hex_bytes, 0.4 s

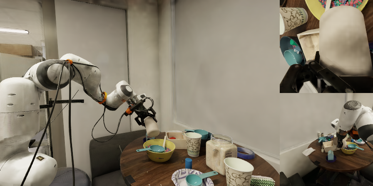R 72 264 870, 59 80 -12, -73 59 33, 79. Camera 406, 0 6 100, 100 2 0

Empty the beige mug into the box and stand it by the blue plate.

8FA99477771C62DABB8FD
